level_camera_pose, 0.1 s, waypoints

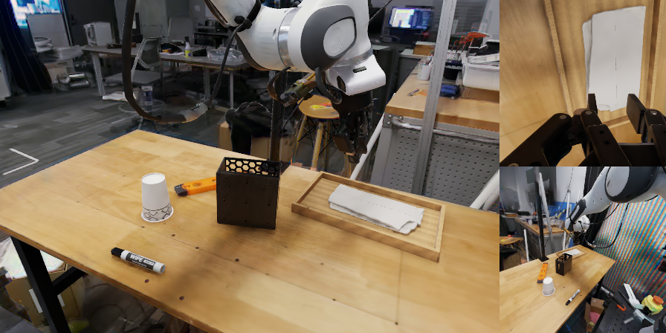R 233 286 629, 29 95 11, 60 -27 75, 35. Camera 466, 1 46 89, 100 -2 0
R558571407529595511560473575035

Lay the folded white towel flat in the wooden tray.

R558572406529595508562475574035
